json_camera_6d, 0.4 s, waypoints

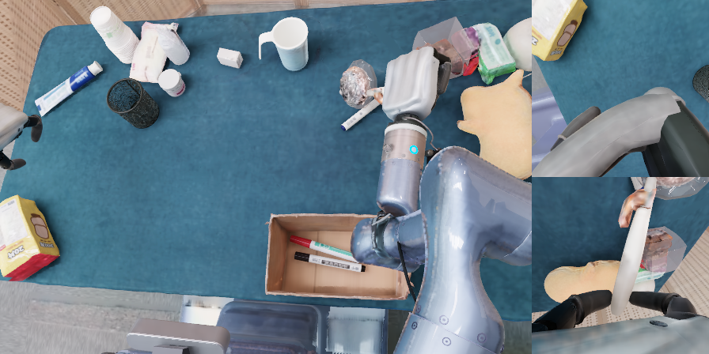R 277 -153 688, 54 -6 84, -21 -98 7, 17, tips -11 101 111, -31 118 141, -34 76 91, -46 75 79, -60 76 58. L -447 -51 760, 14 37 92, 36 -88 30, 38, tips 3 93 118, 20 133 139, 25 79 87, 42 76 78, 55 79 64. Camera 859, -18 -28 -94
{"right": {"position": [0.277, -0.153, 0.688], "rotation": [-0.816, 0.210, 0.538, -0.207, -0.976, 0.067], "gripper": 0.017, "thumb": [-0.011, 0.101, 0.111], "index": [-0.031, 0.118, 0.141], "middle": [-0.034, 0.076, 0.091], "ring": [-0.046, 0.075, 0.079], "little": [-0.060, 0.076, 0.058]}, "left": {"position": [-0.447, -0.051, 0.760], "rotation": [-0.923, -0.286, 0.259, 0.358, -0.884, 0.300], "gripper": 0.038, "thumb": [0.003, 0.093, 0.118], "index": [0.020, 0.133, 0.139], "middle": [0.025, 0.079, 0.087], "ring": [0.042, 0.076, 0.078], "little": [0.055, 0.079, 0.064]}}

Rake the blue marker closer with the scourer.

{"right": {"position": [0.261, -0.149, 0.692], "rotation": [-0.855, 0.145, 0.497, -0.134, -0.989, 0.059], "gripper": 0.000, "thumb": [-0.011, 0.100, 0.111], "index": [-0.031, 0.118, 0.141], "middle": [-0.034, 0.076, 0.091], "ring": [-0.046, 0.075, 0.079], "little": [-0.060, 0.076, 0.058]}, "left": {"position": [-0.447, -0.051, 0.761], "rotation": [-0.923, -0.286, 0.259, 0.358, -0.884, 0.300], "gripper": 0.044, "thumb": [0.002, 0.094, 0.117], "index": [0.020, 0.133, 0.139], "middle": [0.025, 0.079, 0.087], "ring": [0.042, 0.076, 0.078], "little": [0.055, 0.079, 0.064]}}
